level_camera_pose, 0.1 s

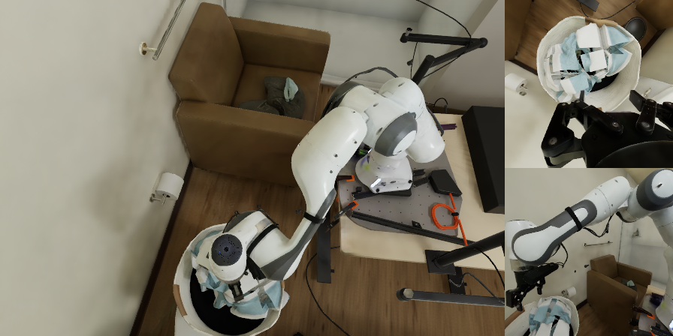R -63 1048 153, -1 100 -2, 35 -1 -94, 89. Camera 1191, 0 89 46, 100 0 0
R484762288499600498535499406089

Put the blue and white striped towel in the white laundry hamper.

R486749291500600500535500406089
